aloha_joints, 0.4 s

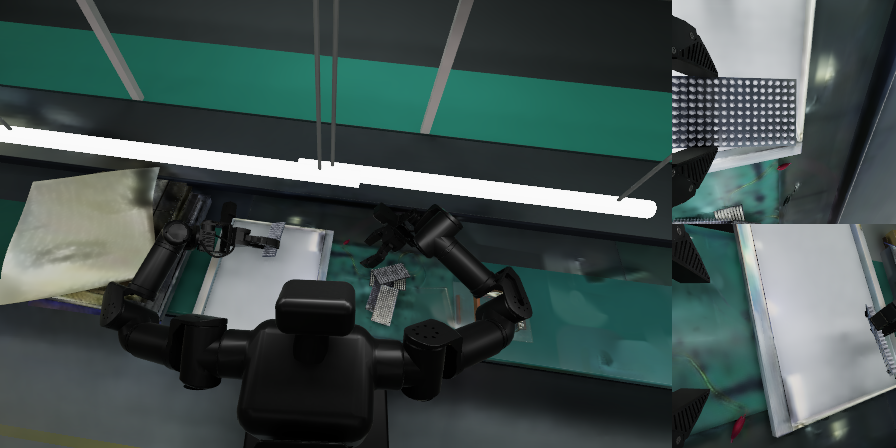R joints -48 -59 45 -117 -39 62 62, 404 -134 148, -10 60 -79, 95 -18 -25, 95. L joints -27 60 -20 -99 117 70 20, 440 192 113, 23 -63 -74, -22 -77 59, 68. Camera -147 -40 1260, 52 0 -86, 5 -100 2
[-0.465, 1.047, -0.348, -1.720, 2.050, 1.216, 0.346, 0.63, -0.836, -1.025, 0.778, -2.047, -0.675, 1.083, 1.084, 0.88]

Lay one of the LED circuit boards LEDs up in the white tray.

[-0.557, 1.052, -0.429, -1.698, 2.130, 1.228, 0.556, 0.52, -0.952, -1.032, 0.939, -2.057, -0.484, 1.014, 1.229, 0.87]
